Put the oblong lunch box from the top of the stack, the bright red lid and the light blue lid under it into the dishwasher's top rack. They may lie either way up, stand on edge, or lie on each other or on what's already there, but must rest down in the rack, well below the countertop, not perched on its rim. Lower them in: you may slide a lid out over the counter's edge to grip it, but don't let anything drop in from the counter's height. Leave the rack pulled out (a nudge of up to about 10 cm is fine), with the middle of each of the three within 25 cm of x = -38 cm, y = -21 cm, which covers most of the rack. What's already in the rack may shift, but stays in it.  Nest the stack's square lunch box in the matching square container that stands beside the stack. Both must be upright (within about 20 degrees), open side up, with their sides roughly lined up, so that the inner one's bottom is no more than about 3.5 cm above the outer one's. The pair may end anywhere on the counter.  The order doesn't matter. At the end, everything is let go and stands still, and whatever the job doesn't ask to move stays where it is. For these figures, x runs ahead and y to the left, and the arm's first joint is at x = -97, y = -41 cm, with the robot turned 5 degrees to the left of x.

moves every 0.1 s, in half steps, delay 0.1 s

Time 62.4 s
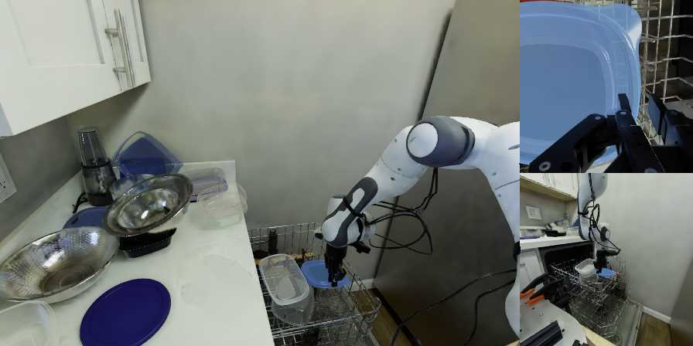C525 R574699428499598481517481403024e607541379

R500474506501500499505
R503430503501500499505
R505380491501502499536
R509338476499502499533
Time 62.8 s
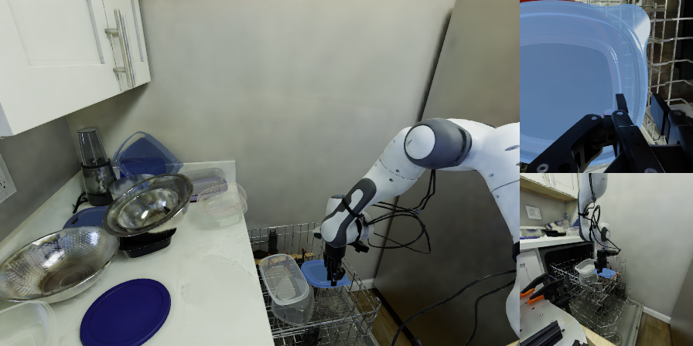C525 R573698430500598483518483403030e606541379

R511360461496502499540
R515356449494504497540
R518360440493504499537
R515394443493506499528
